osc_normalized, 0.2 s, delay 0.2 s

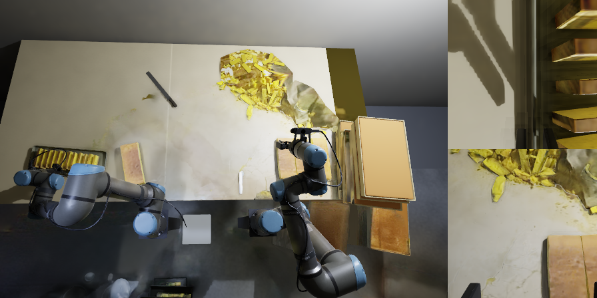R 367 -383 430, 49 0 -87, 0 -100 0, 88. L 293 865 35, 26 -2 -97, 96 -8 26, 17. Camera -4 1 1566, 28 -6 -96, -2 -100 6

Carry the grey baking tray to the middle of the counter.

[0.000, 0.000, 0.000, 0.000, 0.000, 0.000, -1.00, 0.005, 0.000, -0.009, 0.000, 0.000, 0.000, 0.62]
